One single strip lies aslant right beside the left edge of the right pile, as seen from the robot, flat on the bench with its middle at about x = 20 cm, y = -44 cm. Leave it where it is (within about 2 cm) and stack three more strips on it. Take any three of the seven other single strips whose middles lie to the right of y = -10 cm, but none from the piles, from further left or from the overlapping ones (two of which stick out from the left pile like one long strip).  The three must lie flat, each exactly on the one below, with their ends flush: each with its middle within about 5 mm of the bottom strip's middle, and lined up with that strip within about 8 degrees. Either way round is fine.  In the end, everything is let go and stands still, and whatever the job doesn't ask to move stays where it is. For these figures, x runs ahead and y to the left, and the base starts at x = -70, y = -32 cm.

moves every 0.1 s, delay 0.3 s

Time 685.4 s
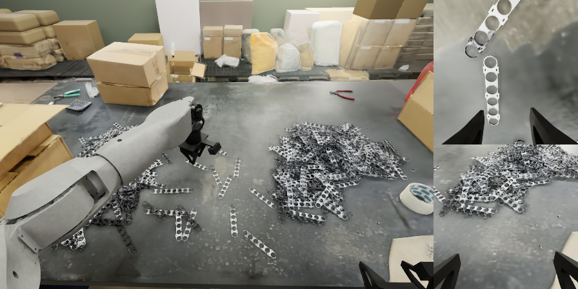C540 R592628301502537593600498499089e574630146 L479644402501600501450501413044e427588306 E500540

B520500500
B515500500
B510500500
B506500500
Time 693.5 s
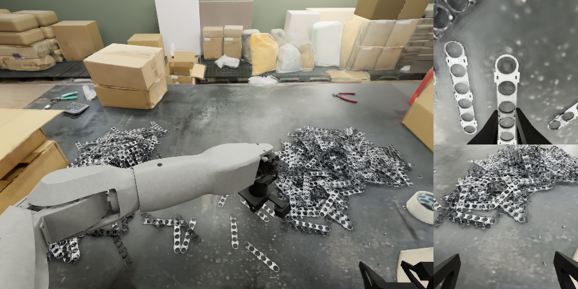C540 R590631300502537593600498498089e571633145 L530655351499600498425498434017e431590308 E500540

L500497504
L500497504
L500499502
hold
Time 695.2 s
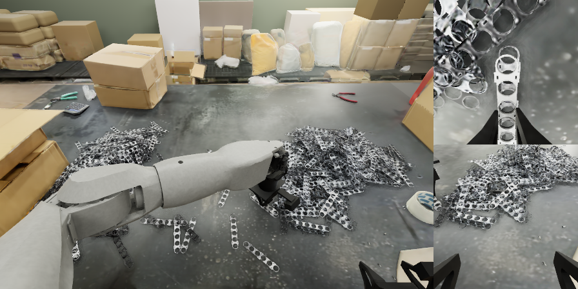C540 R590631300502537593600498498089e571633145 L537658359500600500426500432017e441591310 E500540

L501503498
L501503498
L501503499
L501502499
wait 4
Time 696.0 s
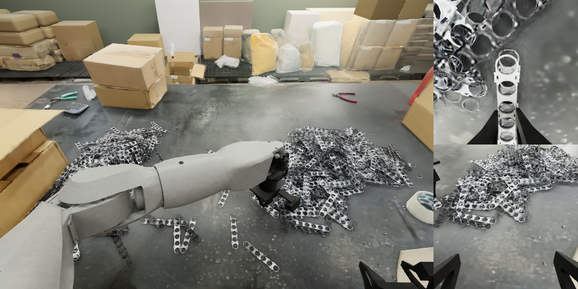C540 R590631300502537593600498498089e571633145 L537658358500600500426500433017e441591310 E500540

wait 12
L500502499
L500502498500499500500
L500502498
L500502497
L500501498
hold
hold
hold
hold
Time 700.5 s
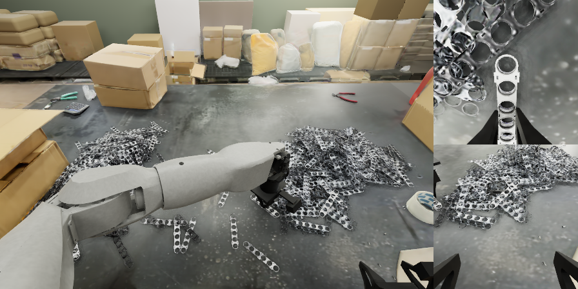C540 R590631300502537593600498498089e571633145 L538658357501600500426500433022e441592309 E500540

hold
hold
L500494500500500500514
L500487500500500500514
L496483497500505500507
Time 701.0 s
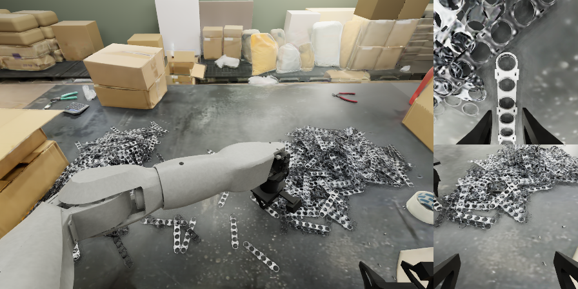C540 R590631300502537593600498498089e571633145 L538658357501600500426500433029e441591310 E500540

L492480496500510500500
L478482488500518500500
L468486480500522499500
L458492473500525500500
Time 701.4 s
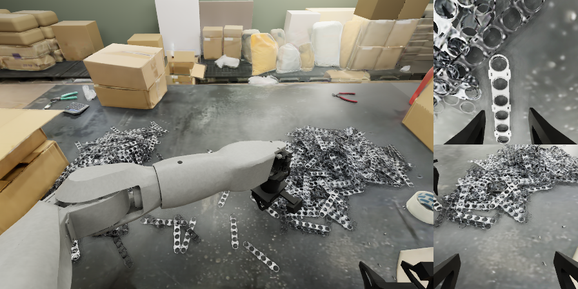C540 R590631300502537593600498498089e571633145 L537655355500600499423499436042e438590310 E500540

L453499471500527501500e449489486
L456504472501526500500
L460504474501524499500
L470507481500519500500
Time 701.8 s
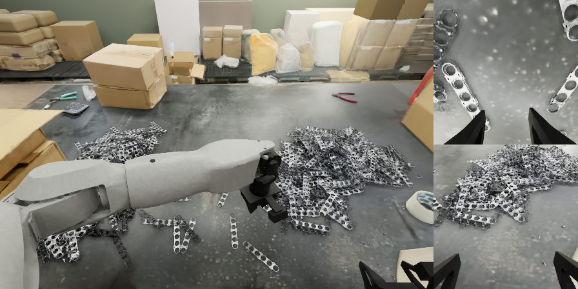C540 R590631300502537593600498498089e571633145 L523650344500600499405499470042e423585307 E500540

L479511487500514500500e480510486
L491508496501507500500e491512491
L498506495
L500504496
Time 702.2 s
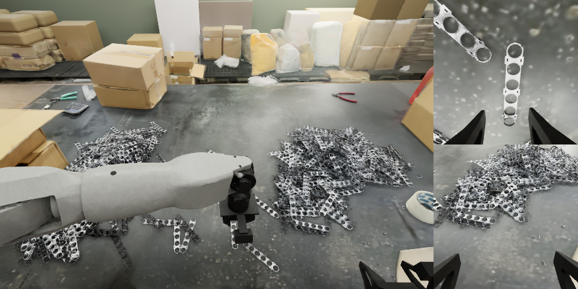C540 R590631300502537593600498498089e571633145 L509652337499600501400499498042e410584302 E500540

hold
hold
hold
hold
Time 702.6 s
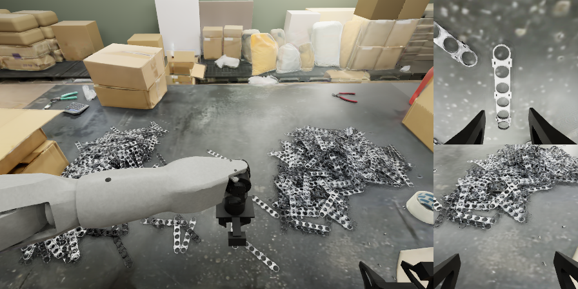C540 R590631300502537593600498498089e571633145 L510653336500600501400500500042e408586300 E500540

L501504500
L502507499
L502506499
L502508499499500499500
L502510499e502514496
L501508500e502514496
L501510497
L502510499
L501507501
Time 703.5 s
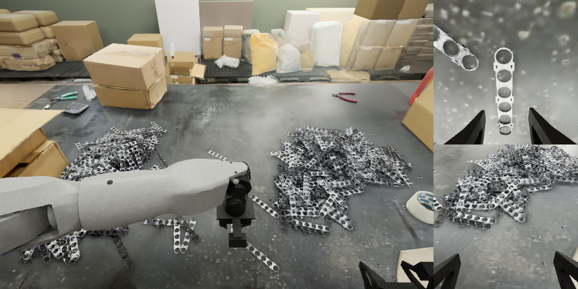C540 R590631300502537593600498498089e571633145 L510656336501600500400501500042e408588299 E500540

L501507501
L502508500500499499500
L501508500
L501508499
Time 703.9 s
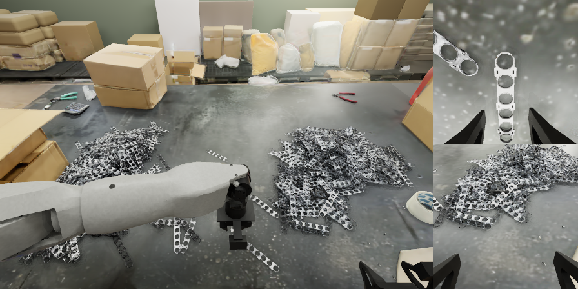C540 R590631300502537593600498498089e571633145 L510657336500600500400500500042e409590299 E500540

L501509500
L501508500
L501509500e502511497
L501510500e502512496
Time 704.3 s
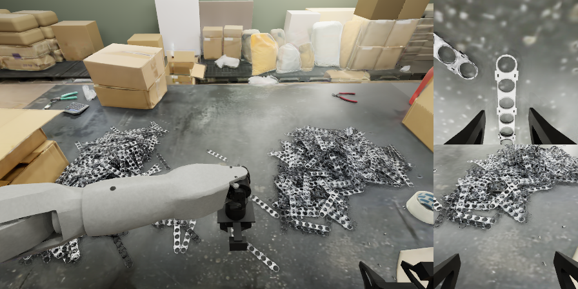C540 R590631300502537593600498498089e571633145 L510659336501600500400501499042e409591298 E500540

L500510499
L500510500
L501512500
L500500500
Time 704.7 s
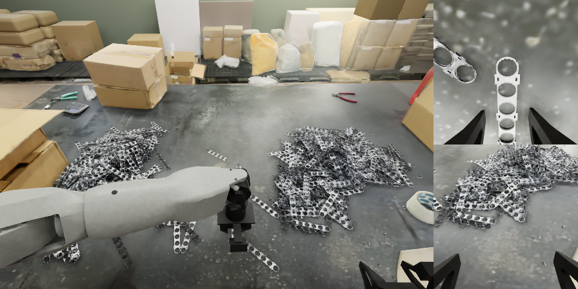C540 R590631300502537593600498498089e571633145 L511660336501600500400501499042e409593297 E500540

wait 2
L501502500
L501503500500500500495
L501504500500500500495
L500504500500500500495
L500504500500500500495
L500503500500500500495
L501503500500500500495
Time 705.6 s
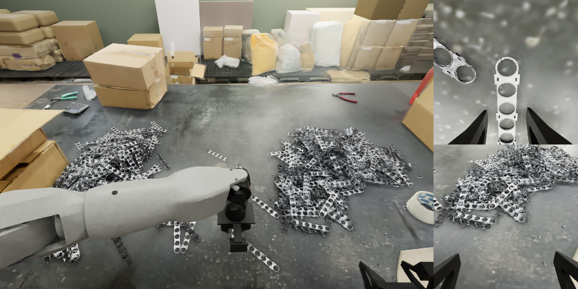C540 R590631300502537593600498498089e571633145 L511660336501600500400501499037e409593297 E500540

L501503500500500499495
L501503500500500499495
L501503500500500500495
L501503499500500500495
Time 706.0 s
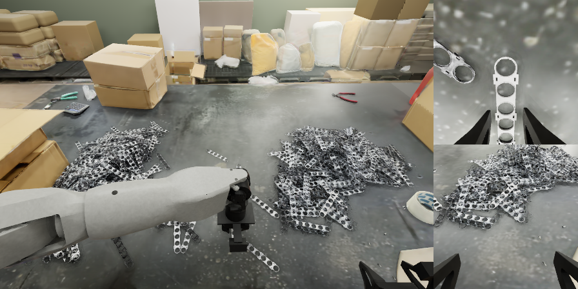C540 R590631300502537593600498498089e571633145 L510660336500600500400500499029e409593297 E500540

L501503499500500500495
L501503499500500500495
L501503499500500500495
L500503499500500500495
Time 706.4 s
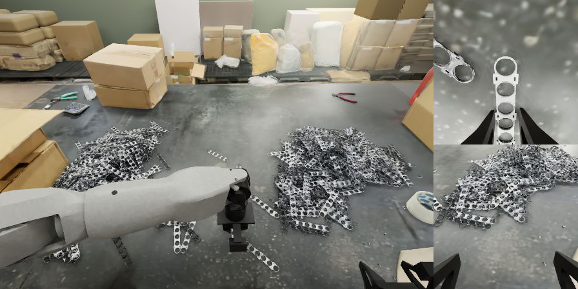C540 R590631300502537593600498498089e571633145 L510660336501600500400501499022e409593297 E500540

L500503499500500500495
L500503499500500500495
L500503499500501500495
L500503499500500500495
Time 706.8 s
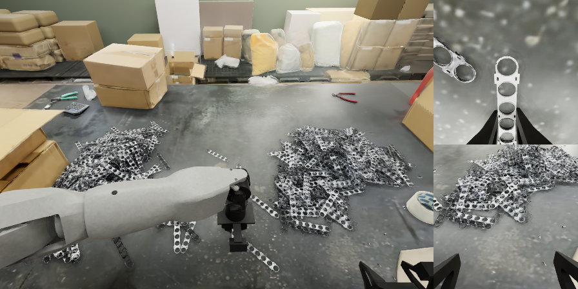C540 R590631300502537593600498498089e571633145 L511660336501600500400501499017e409593297 E500540

L500496499500500500507
L500490499
L502483502500495500500
L503479505500489500500
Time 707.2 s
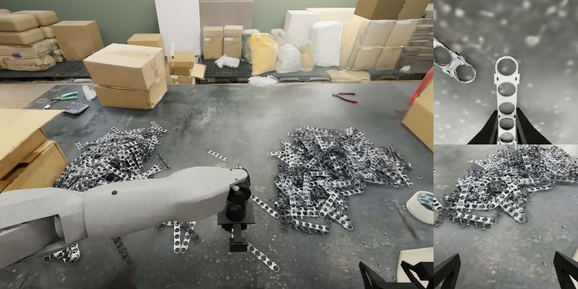C540 R590631300502537593600498498089e571633145 L511660336501600500400501499017e409593297 E500540

L512476516501482501500
L521474523501478501500
L533481527501475500500e533490522
L537487529500474499500e538490522
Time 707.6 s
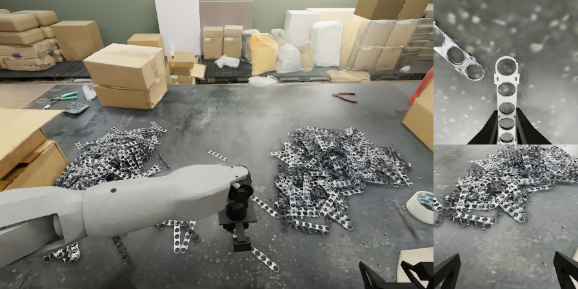C540 R590631300502537593600498498089e571633145 L512656336500600499401500484017e412592299 E500540

L535493531501475500500
L533499529501476500500
L525506519500481500500
L518510512499486500500e522500507
